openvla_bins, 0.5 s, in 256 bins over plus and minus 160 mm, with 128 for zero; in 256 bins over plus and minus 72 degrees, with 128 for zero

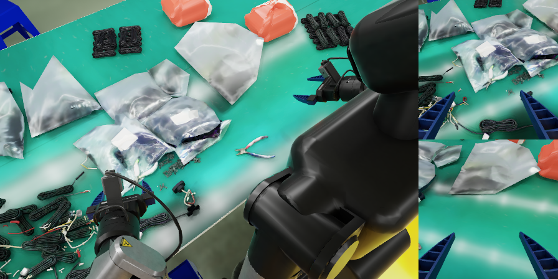R 369 -199 1065, -62 -18 76, 64 -67 36, 102. L -235 139 755, -21 -38 90, 97 -21 14, 102. Camera 963, 0 -50 -87

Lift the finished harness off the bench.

83 144 101 125 130 117 167 131 144 143 121 136 99 167
